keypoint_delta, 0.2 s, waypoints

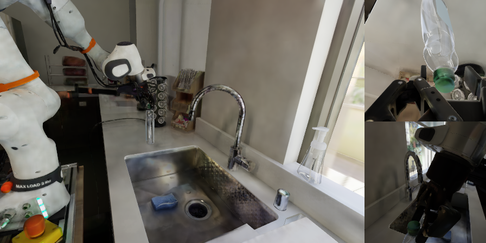R -174 239 966, 21 89 41, -89 0 46, 55. Camera 455, 2 31 95, 100 -6 0

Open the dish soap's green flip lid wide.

R501497501497498504505498500
